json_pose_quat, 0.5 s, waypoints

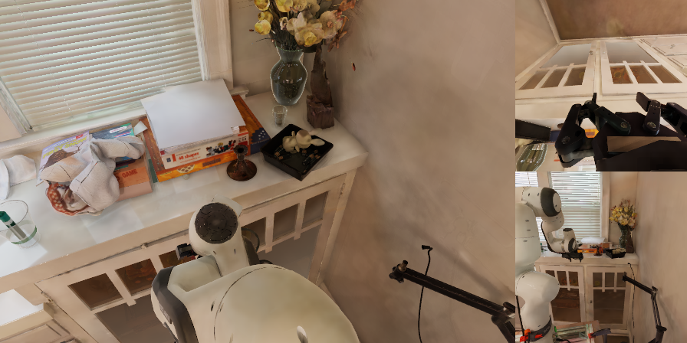R 575 -170 6, 42 -11 -90, 27 96 1, 87. Camera 150 3 749, 54 -43 -72, -62 -79 0
{"arm": {"position": [0.575, -0.170, 0.006], "rotation": [0.223, 0.136, 0.965, -0.025], "gripper": 0.087}}

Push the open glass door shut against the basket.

{"arm": {"position": [0.552, -0.165, 0.003], "rotation": [0.214, 0.127, 0.968, -0.028], "gripper": 0.088}}
